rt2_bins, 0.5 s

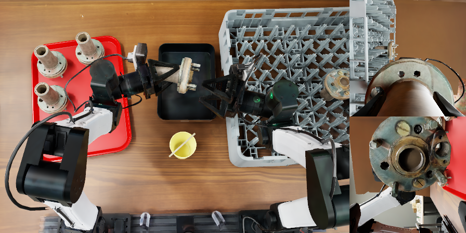R 323 -57 213, 27 96 -1, -2 -1 -100, 95. L 383 21 209, 28 -96 -2, 4 -1 100, 46. Camera 42 30 909, 30 -1 -95, -3 -100 0

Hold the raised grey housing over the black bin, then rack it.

0 127 139 127 129 128 126 0 117 110 128 128 129 116 255
